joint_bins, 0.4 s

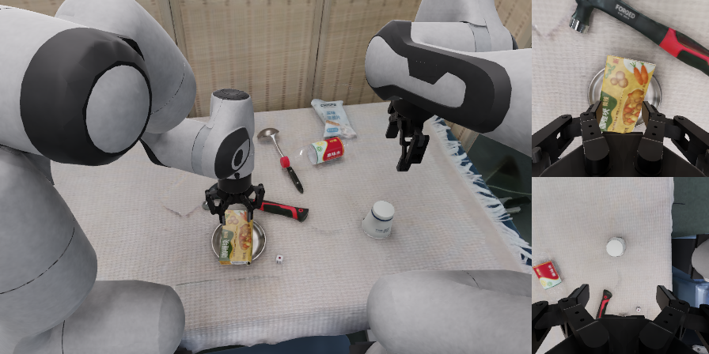R joints -1 -40 0 -153 0 112 45, 333 -255 311, 0 0 -100, -100 2 0, 85. L joints -1 2 -25 -151 -3 144 -78, 344 74 82, -17 2 -99, 16 -99 -5, 52. Camera -184 25 835, 66 -3 -75, -3 -100 1

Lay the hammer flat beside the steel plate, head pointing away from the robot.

128 128 128 128 128 128 128 255 130 134 132 136 138 134 70 155
